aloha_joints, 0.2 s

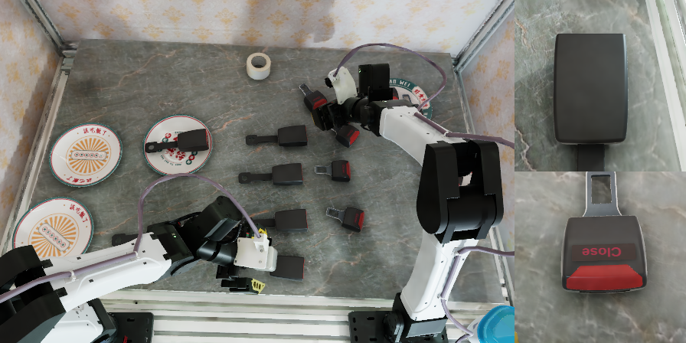R joints 6 121 81 -12 -16 -19, 519 -202 54, 55 33 -76, 50 -86 -1, 75. L joints -51 87 35 0 31 33, 131 -20 63, -10 -73 -68, -99 12 2, 81. Camera 3 8 839, 40 -2 -92, -1 -100 2
[-0.883, 1.521, 0.617, 0.001, 0.543, 0.582, 0.86, 0.105, 2.113, 1.420, -0.218, -0.272, -0.334, 0.80]

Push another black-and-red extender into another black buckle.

[-0.897, 1.538, 0.618, 0.054, 0.537, 0.577, 0.86, 0.107, 2.115, 1.414, -0.131, -0.293, -0.324, 0.79]
